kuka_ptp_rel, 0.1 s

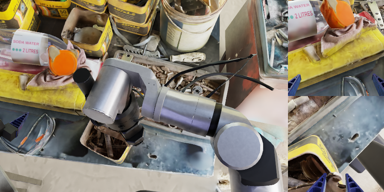R joints -119 -18 80 -69 -112 95 36, 306 67 119, -6 -18 -98, -73 -67 17, 29. L joints 45 67 58 -123 109 51 118, 344 406 174, 75 -33 -58, -41 -91 -1, 103. Camera 130 13 949, 34 4 -94, 12 -99 0

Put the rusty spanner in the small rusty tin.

R: PTP_REL {A1 0.00, A2 0.15, A3 0.03, A4 0.23, A5 0.00, A6 0.13, A7 -0.11}
R: GRIP(41.6)
